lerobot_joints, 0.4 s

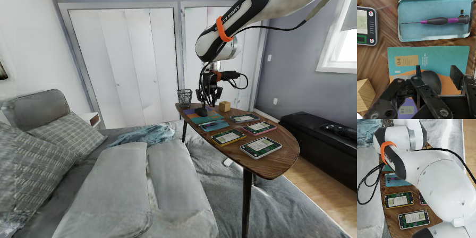R joints 17 17 -7 -100 2 120 11, 632 124 80, -1 1 -100, 1 100 1, 51. Camera 38 468 327, 87 -26 -42, -31 -95 -5
{"j1.pos": 17.0, "j2.pos": 16.7, "j3.pos": -6.6, "j4.pos": -100.3, "j5.pos": 1.9, "j6.pos": 119.7, "j7.pos": 11.1, "grip.pos": 58}

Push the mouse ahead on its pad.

{"j1.pos": 17.5, "j2.pos": 14.4, "j3.pos": -6.9, "j4.pos": -98.9, "j5.pos": 0.9, "j6.pos": 116.2, "j7.pos": 11.8, "grip.pos": 68}
